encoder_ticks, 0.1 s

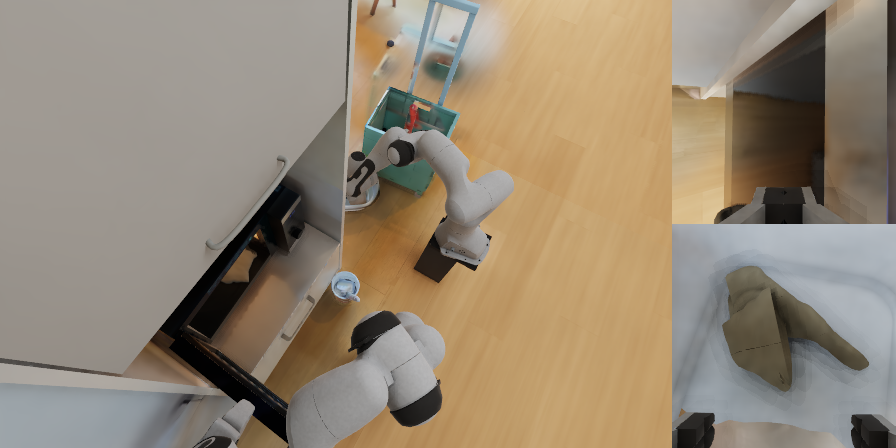R joints -25 89 13 -80 -9 172 -19, 583 -406 65, 14 16 -98, 73 -68 0, 77. L joints 3 -5 58 -115 -12 82 107, 246 653 726, 0 -56 -83, -1 -83 56, 0. Camera 74 488 1789, 23 -36 -90, -85 -53 0
1760,3062,2195,1143,1946,4008,1834,77,2079,1988,2713,743,1910,2983,3264,0

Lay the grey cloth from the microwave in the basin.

1752,3008,2190,1073,1945,4021,1840,78,2079,1988,2713,743,1910,2983,3264,0
